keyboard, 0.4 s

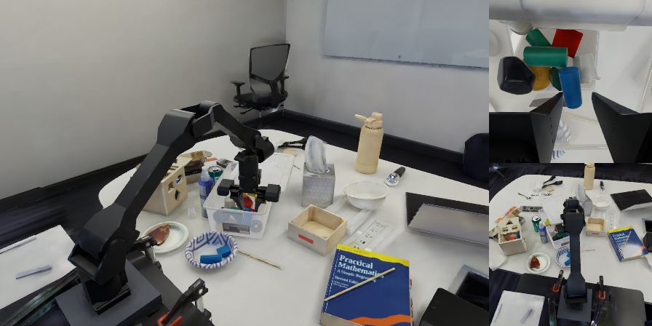R 0 554 800, 0 100 5, 97 1 -24, 36. Camera 646, -1 44 90, 100 3 0

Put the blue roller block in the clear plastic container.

> a12 r51 s12 e7 l1
